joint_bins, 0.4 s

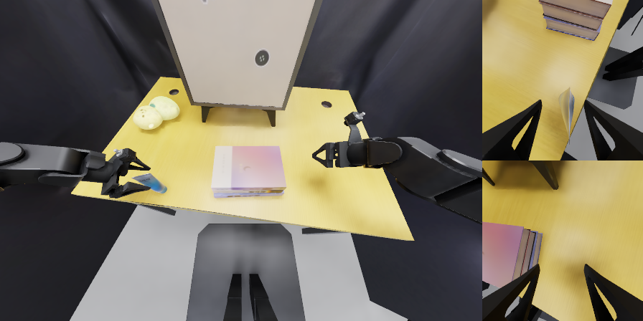R joints -26 64 50 -133 -76 -48 47, 450 -244 137, 48 27 -84, 17 -96 -21, 70. L joints 32 -84 -62 108 49 -40 -22, 386 327 102, 17 -51 -84, -95 -31 -1, 68. Torso joints 88. Base. Camera 221 24 503, 50 0 -87, 0 -100 0

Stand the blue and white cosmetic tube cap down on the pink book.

128 128 128 128 128 128 128 180 127 129 128 127 127 129 128 178 128 128 128 128
